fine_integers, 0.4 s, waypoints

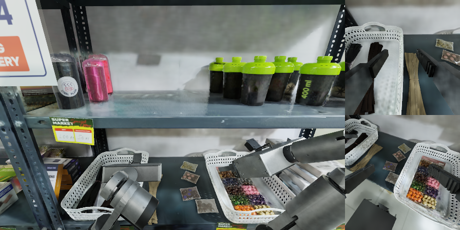R 516 -189 216, 67 32 -66, 44 -90 1, 92. L 613 122 130, 84 2 -54, 3 -100 0, 48. Base. Camera 129 0 516, 94 0 -33, 0 -100 -1
51592,-18905,21629,-26435,-6116,-11883,9200,61270,12200,12963,-27421,-421,-15072,4849,0,0,0

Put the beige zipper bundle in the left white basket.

51597,-18907,21641,-26432,-6116,-11890,9200,59951,6389,7608,-28016,-146,-11970,4758,0,-1,11
